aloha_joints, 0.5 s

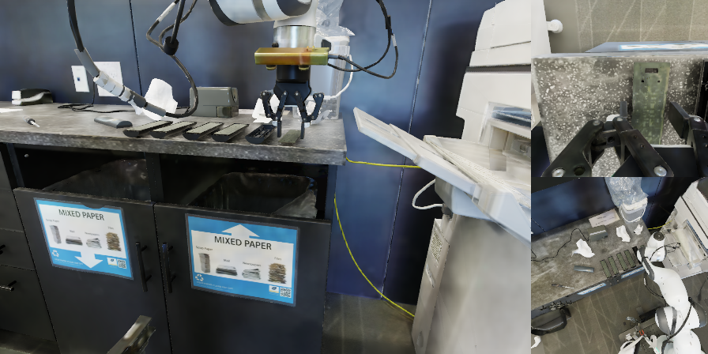R joints -3 45 -15 -80 13 124 -19, 706 -181 16, -1 1 -100, 4 100 1, 51. Camera 26 -262 149, 92 19 -33, 20 -98 1
[-0.058, 0.780, -0.260, -1.404, 0.222, 2.166, -0.330, 0.58]

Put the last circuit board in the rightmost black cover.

[-0.054, 0.776, -0.260, -1.416, 0.222, 2.177, -0.329, 0.00]
